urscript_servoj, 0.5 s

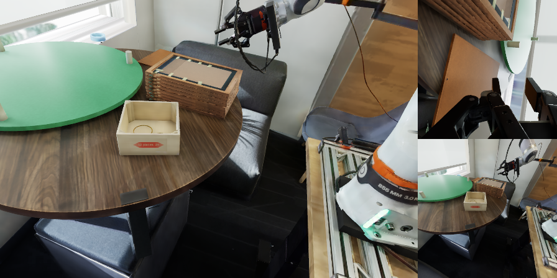R joints -9 19 -44 -121 86 107 -40, 537 -319 139, 77 44 -46, 42 19 89, 36. Camera 295 485 391, 21 -74 -65, -93 -36 12
servoj([-0.1528, 0.3335, -0.7612, -2.1172, 1.5096, 1.8638, -0.7026])
rq_move(152)

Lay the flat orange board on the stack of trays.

servoj([-0.6297, 0.9780, -0.5063, -1.5621, 1.9058, 1.4037, -0.8528])
rq_move(150)
